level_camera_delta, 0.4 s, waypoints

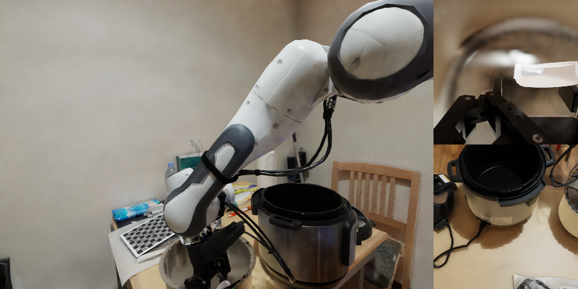R -26 479 477, 25 95 -18, -60 0 -80, 67. Camera 515, -1 15 99, 100 6 0

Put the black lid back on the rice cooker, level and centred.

R505326498498500498499
